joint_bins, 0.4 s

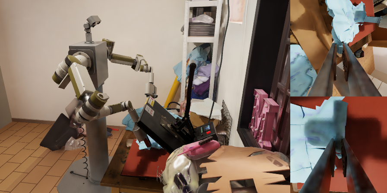R joints -41 41 -117 -151 -66 -93, 426 -269 133, 38 9 -92, -8 -99 -13, 9. L joints 18 55 -109 -82 51 -51, 409 52 255, 2 -57 -82, -36 -77 53, 8. Camera 532 -1494 905, -10 93 -34, 99 10 0

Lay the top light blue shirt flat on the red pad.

125 117 128 124 139 126 0 134 140 139 140 128 126 0
